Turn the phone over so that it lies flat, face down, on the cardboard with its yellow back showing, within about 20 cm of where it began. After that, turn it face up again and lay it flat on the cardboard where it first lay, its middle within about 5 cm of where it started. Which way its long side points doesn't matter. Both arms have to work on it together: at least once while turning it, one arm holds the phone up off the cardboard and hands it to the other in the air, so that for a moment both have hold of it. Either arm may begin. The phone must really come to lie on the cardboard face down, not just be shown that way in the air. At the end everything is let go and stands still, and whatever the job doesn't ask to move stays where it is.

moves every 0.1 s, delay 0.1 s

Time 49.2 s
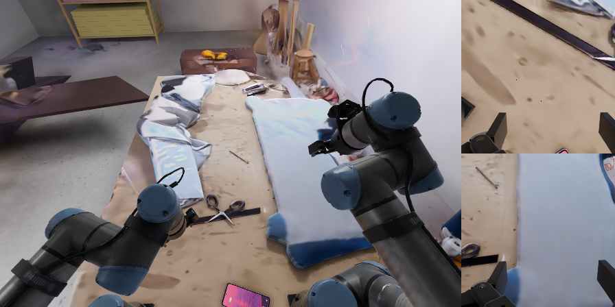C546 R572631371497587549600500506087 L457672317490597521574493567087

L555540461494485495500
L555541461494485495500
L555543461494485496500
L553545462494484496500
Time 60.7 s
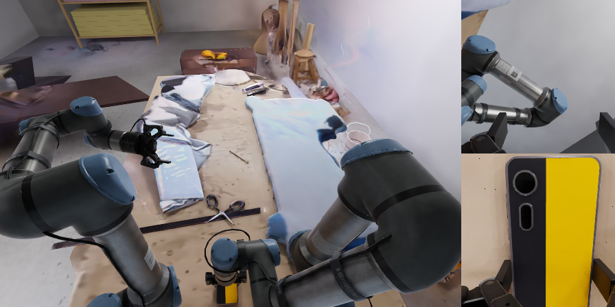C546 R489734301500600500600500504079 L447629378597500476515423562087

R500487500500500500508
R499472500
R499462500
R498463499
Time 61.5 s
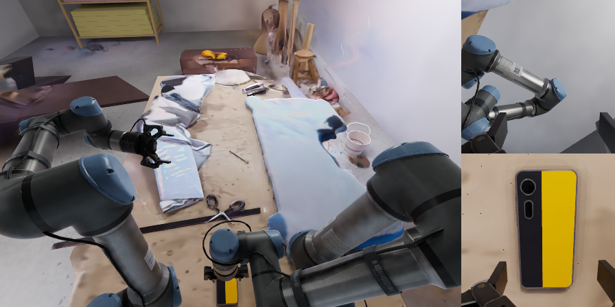C546 R489720301500600500600500504087 L447629378597500476515423562087

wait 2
R498507500
R498515500
R499530500
R500540500
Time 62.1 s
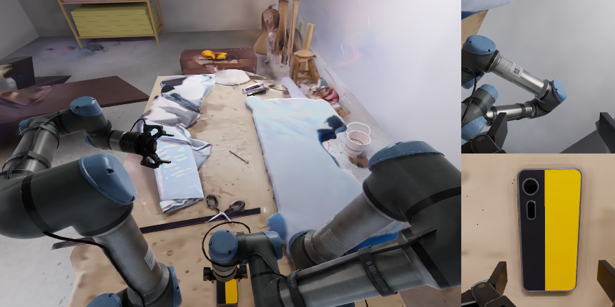C546 R488724301499600500600501504087 L447629378597500476515423562087

R501537500
R501528501
R501516501
R501513501
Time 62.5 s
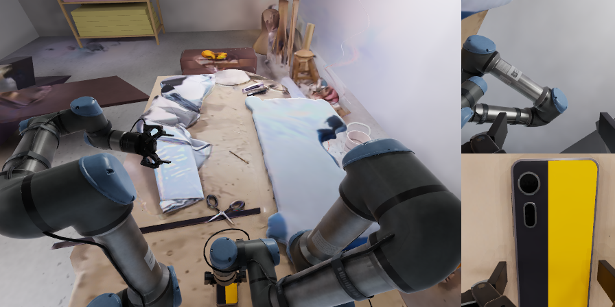C546 R488735301500600500600500504087 L447629378597500476515423562087

R501505500500500500460
R501501500500500500460
R501499500500500500460
R501500500500500499460
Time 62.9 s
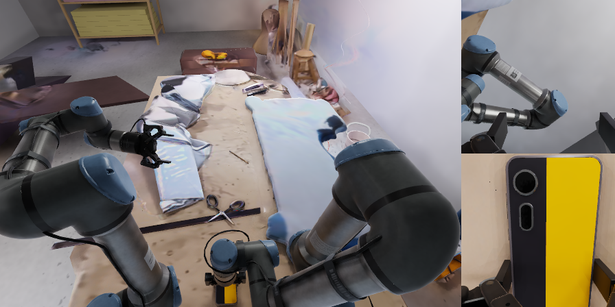C546 R488736301500600500600500504079 L447629378597500476515423562087

R501500500500500500460
R501500500500500500460
hold
R500494500
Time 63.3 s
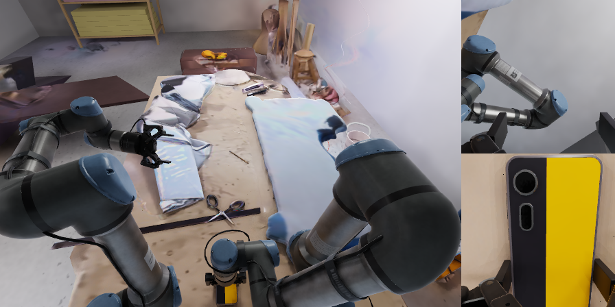C546 R489736301500600500600500504079 L447629378597500476515423562087

R500488500 L501501500
R498469503 L502500499
R498457506500501501490 L502500499
R494440516498504509490 L503500499
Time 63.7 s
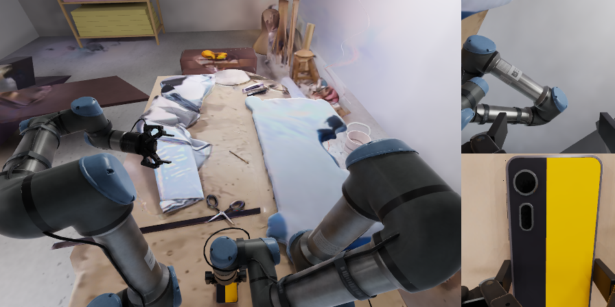C546 R488727302500600500600500504079 L448630378597500476515423562087

R492435523497507516490 L504500499
R490432531495511523490 L506500498
R489435533495513526490 L506500497
R489438536494514528490 L507500497
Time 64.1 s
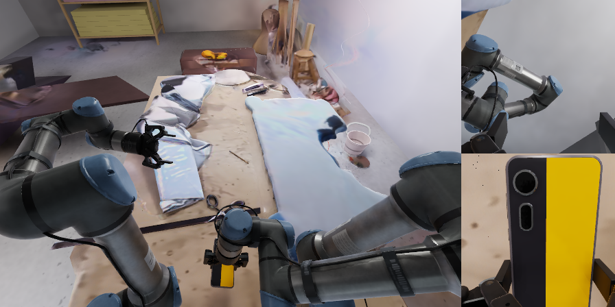C546 R485704311476597495597523492079 L449630377597500476515423562087

R488438536494513529490 L507500497
R488439538494513528490 L508499498
R488439539494514529490 L509499497
R487440540494514528490 L509499497
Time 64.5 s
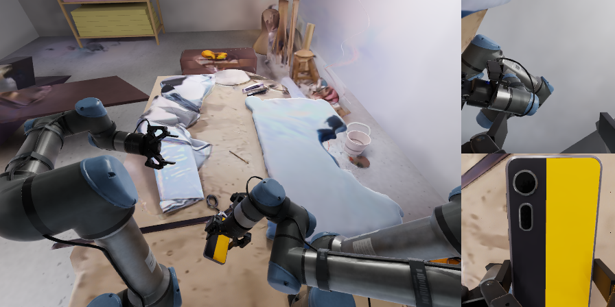C546 R480682325443582494580554473079 L452630377597500476515423562087

R488441540494514528490 L509500496
R488441541494513528490 L508500497
R489441542494514528490 L508500497
R488441542494514528490 L507500498
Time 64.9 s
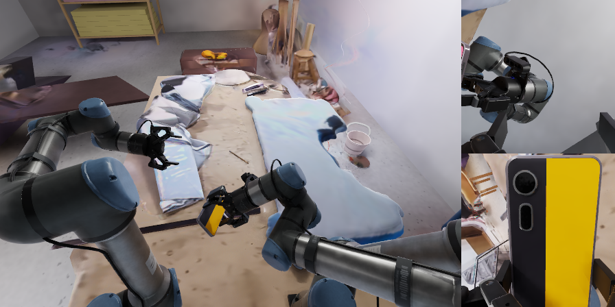C546 R475661339418557500551574456079 L455630376597500476515423562087

R488441542494514528490 L507500498
R489442542494513529490 L505499498
R489442543494513529490 L505499498
R490447540494512526490 L504499498
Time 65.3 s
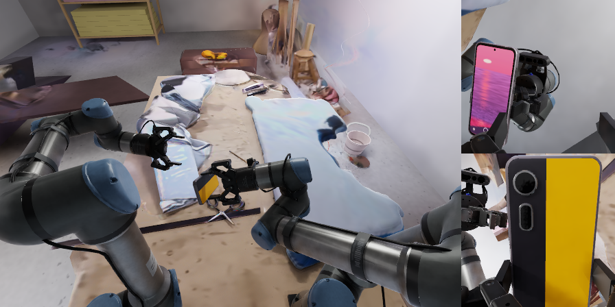C546 R470640354404525511514581443079 L457630376597500476515423562087

R491451537494512523490 L504500498
R494463528496509518490 L502500499
R495472521497507514490 L501500499
R497487510499503507490
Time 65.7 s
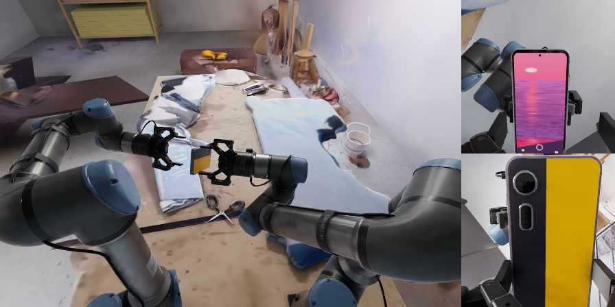C546 R467625365403502522488577438079 L458630375597500476515423562087

R498494504499501503490
hold
hold
hold
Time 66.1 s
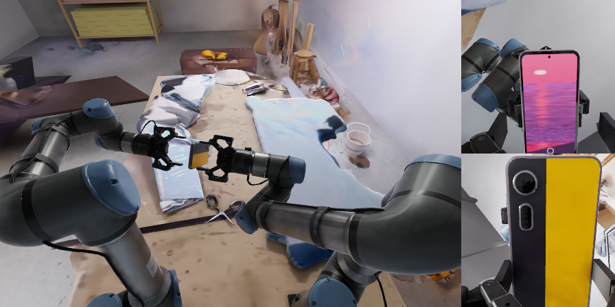C546 R467624366403500523485576437079 L458630375597500476515423562087

hold
L507499498
L514499496499500500500
L528499492
L536500490498500501500
L534500490
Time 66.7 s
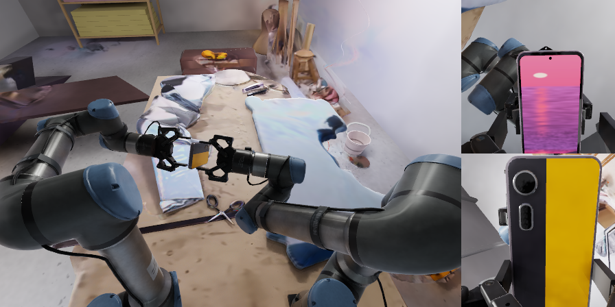C546 R467624366403500523485576437079 L466629373597500477515424563087

L524500493
L514500496
L511500497
L505500498500500500460
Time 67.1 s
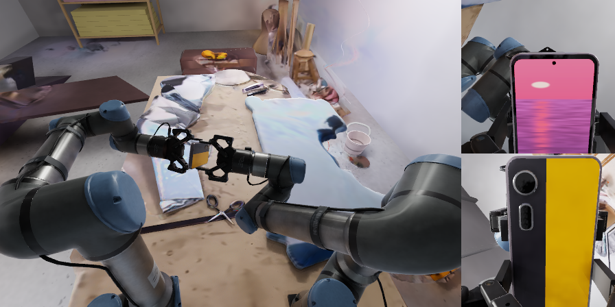C546 R467624366403500523485576437079 L473630372597500477516424564087

L502500499500500500460
L499500500500500500460
L500500500500500500460
L500500500500500500460
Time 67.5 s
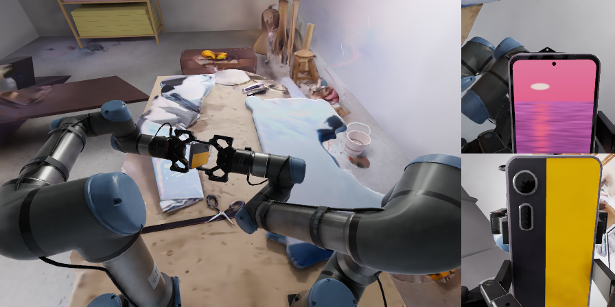C546 R467624366403500523485576437079 L474629371597500477515424564079

L500500500500500500460
R501500500500500500514
R501500500500500500508
R508500498500500500508 L499500500
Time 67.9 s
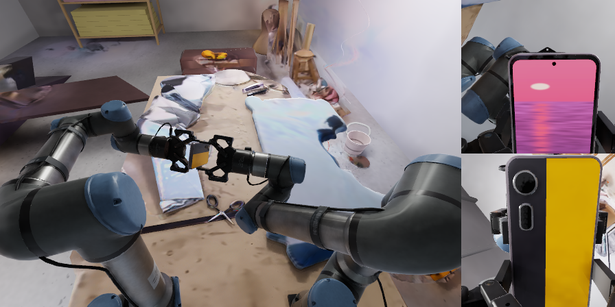C546 R467624366403500523485576437080 L474629371597500477515424564079

R515500496500501500508
R533500490 L493502500
R547500486 L488504499
R558501483 L489518485
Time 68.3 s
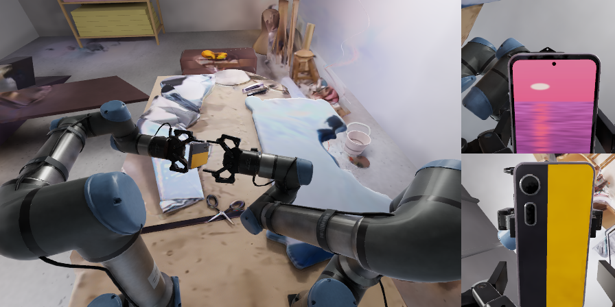C546 R477624364403500524484577438087 L472630371597500477515424564079

R559501482 L496529472500499502490
R546502486 L506542457499496510490
R533501489 L511546453498493518490
R514502495 L516549451497490524490
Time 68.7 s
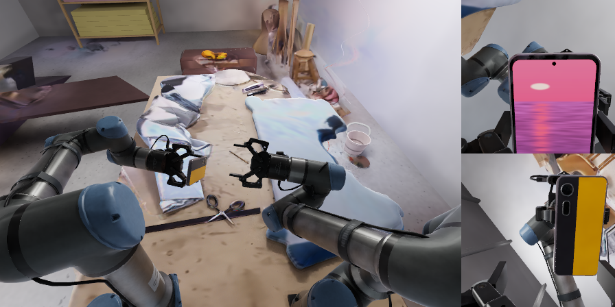C546 R494624360403500524484577438087 L473643358598510480521427565079

R506501497 L516548453497489527490
L517546454497489528490
L517546453497489529490
L517547454496489528490
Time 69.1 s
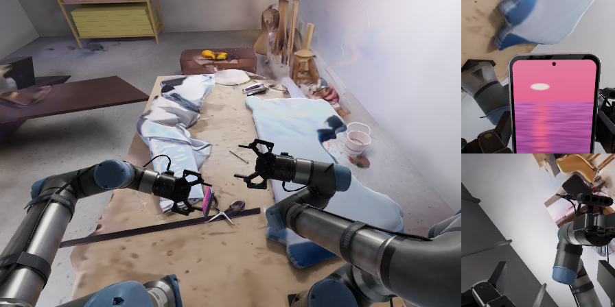C546 R496624359403500524484577438087 L479661342590542492534440572079

L517547455496489528490
L517548454496489528490
L517547454497489529490
L517548455497489529490
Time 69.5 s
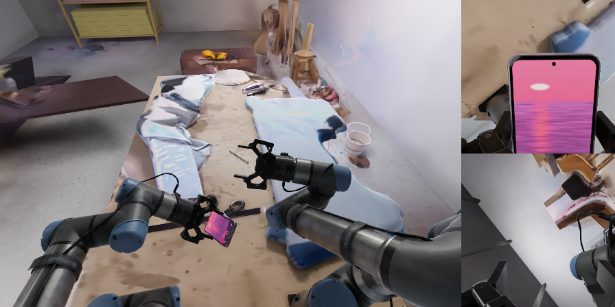C546 R496624359403500524484576437087 L486678326570571500542459581079

L517548456497489529490
L517549456497489528490
L517550457496489528490
L516551457496489528490
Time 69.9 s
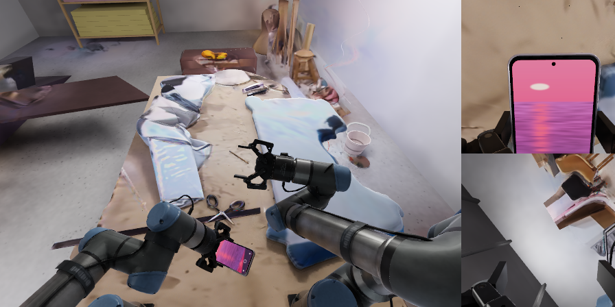C546 R496624359403500524484576437087 L492696310541591503541478588079

L516552459496489529490
L515554460497490527490
L516558462497491525490
L513559468498494516490
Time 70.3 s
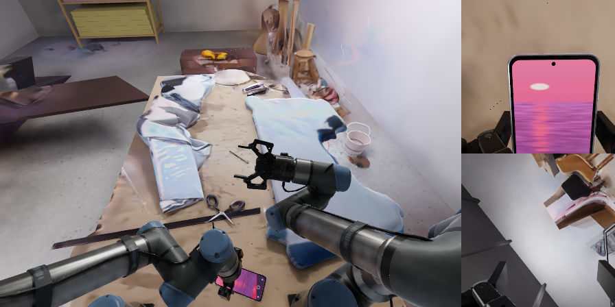C546 R496624359403500524484576437087 L498715296507600501533497594079

L512557475499497509490
L506545486
L503535492
L500521498
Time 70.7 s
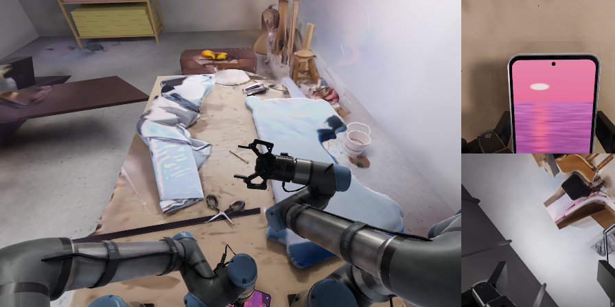C546 R496624359403500524484576437087 L502732290500600500531500595079

L500515498
L500507499
L500503499
hold
